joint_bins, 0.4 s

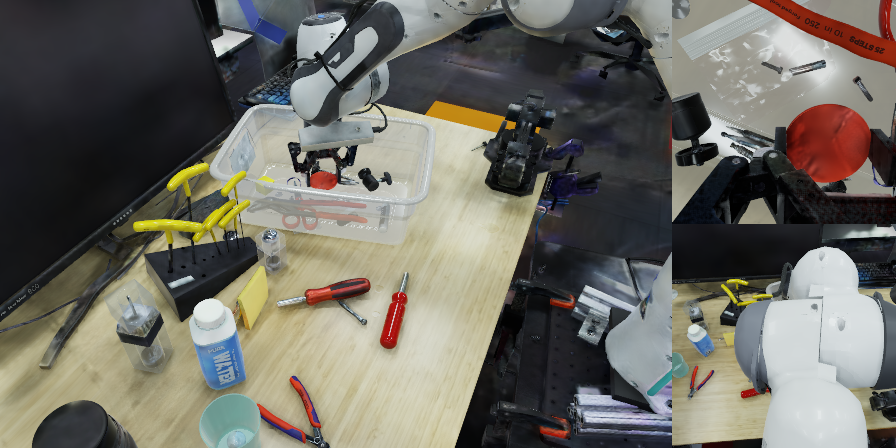R joints -13 40 -7 -99 8 141 31, 629 -234 29, 1 -1 -100, 84 54 0, 61. Camera 294 579 690, 26 -70 -67, -94 -35 0

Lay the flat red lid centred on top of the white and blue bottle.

133 94 123 134 121 88 132 62
